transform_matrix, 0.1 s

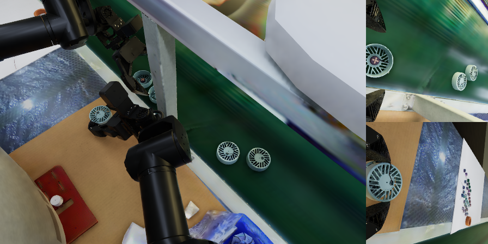R 278 259 34, -20 84 -51, 97 23 1, 65. L 472 216 46, 20 -68 -70, -96 -29 1, 92. Camera 175 -224 708, 35 38 -86, 74 -67 0
right matrix: -0.125 0.973 -0.196 0.278 0.498 0.232 0.835 0.259 0.858 0.007 -0.514 0.034; gripper: 0.065
left matrix: 0.206 -0.958 0.201 0.472 -0.671 -0.287 -0.683 0.216 0.712 0.006 -0.702 0.046; gripper: 0.092

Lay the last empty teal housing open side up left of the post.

right matrix: -0.126 0.972 -0.196 0.278 0.497 0.233 0.836 0.259 0.858 0.008 -0.513 0.040; gripper: 0.025
